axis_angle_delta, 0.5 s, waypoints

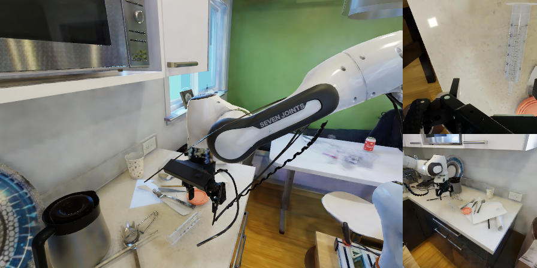R 543 90 121, -1 -1 -100, 98 -21 0, 88. Camera 335 548 554, 40 -85 -36, -90 -43 1

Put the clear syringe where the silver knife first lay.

position: 0.2 0.0 0.1; rotation: 0.34 -0.93 0.17 0.2; gripper: 8.8
